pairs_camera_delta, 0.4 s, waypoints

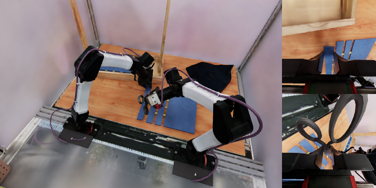R 29 32 841, -85 35 38, -43 -90 -12, 25. L 46 -50 1037, 37 30 88, 92 1 -39, 35. Camera 810, 0 -64 -77

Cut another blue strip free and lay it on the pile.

R: position x=-1 y=-8 z=+3 rotation rx=+0.8 ry=+0.1 rz=+0.2 grip=-25 | L: grip=-16
